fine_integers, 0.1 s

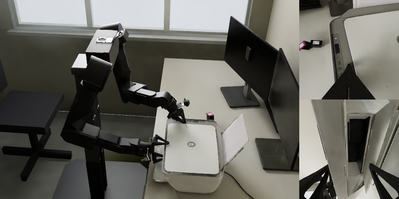R 442 -231 104, 100 -3 -4, -4 0 -100, 98. L 528 -47 151, 66 -17 -74, -23 -97 1, 0. Base. Camera 468 -1540 1310, -7 82 -56, 100 8 0
44166,-23120,10429,-12244,12605,-12173,9782,52843,-4693,15089,28223,-3296,10980,0,0,0,0

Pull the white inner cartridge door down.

42618,-23031,10017,-12534,12871,-11973,9965,52141,-4267,15118,28757,-3408,10089,0,0,0,0
